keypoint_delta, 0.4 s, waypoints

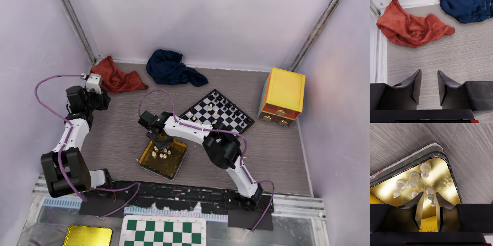R -82 959 410, -13 98 16, 76 -1 65, 24. L -348 826 598, 21 41 89, 97 0 -23, 32. Camera 991, 1 87 49, 100 -1 0

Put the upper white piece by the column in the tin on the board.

R500500500517500517481500486 L500500500496500501504500499
